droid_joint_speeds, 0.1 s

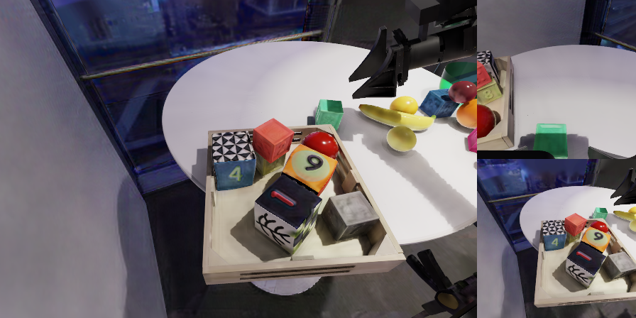R joints -3 139 122 -19 -51 -30, 616 85 105, 55 75 -37, 81 -59 1, 73. Camera 279 527 380, 63 -26 -73, -40 -92 -2

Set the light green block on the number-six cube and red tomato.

[0.07, 0.14, -0.09, 0.25, 0.06, 0.11, 0.01]
